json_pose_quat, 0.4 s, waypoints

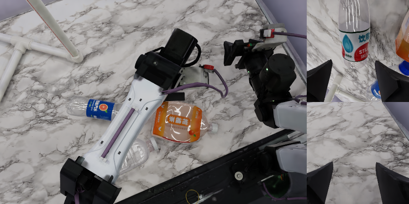R 349 -377 95, 95 -24 -21, -26 -96 -9, 75. L 352 -101 93, 25 -20 -95, -89 35 -31, 77. Camera 135 -3 777, 22 -10 -97, -41 -91 0
{"right": {"position": [0.349, -0.377, 0.095], "rotation": [0.048, 0.766, -0.132, 0.627], "gripper": 0.075}, "left": {"position": [0.352, -0.101, 0.093], "rotation": [0.049, -0.550, 0.819, -0.154], "gripper": 0.077}}

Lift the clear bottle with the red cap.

{"right": {"gripper": 0.074}, "left": {"position": [0.368, -0.094, 0.052], "rotation": [0.054, -0.561, 0.813, -0.146], "gripper": 0.076}}
